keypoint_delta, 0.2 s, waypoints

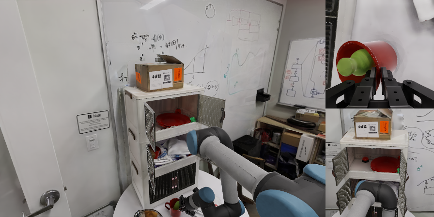R 105 917 761, -41 82 41, 58 58 -57, 7. Camera 1008, -1 30 95, 100 2 0

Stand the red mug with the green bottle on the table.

R501507498491492506508508490
